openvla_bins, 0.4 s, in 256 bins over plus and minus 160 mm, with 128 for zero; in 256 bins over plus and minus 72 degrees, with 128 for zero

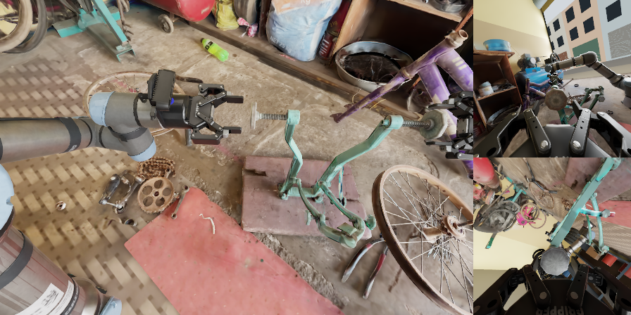R 415 -70 466, -100 -6 4, -6 100 -1, 76. L 9 -95 482, 100 5 -4, -6 94 -35, 75. Camera 751, -1 -57 -82

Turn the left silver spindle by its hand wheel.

128 128 128 128 128 128 222 134 128 128 124 128 128 219
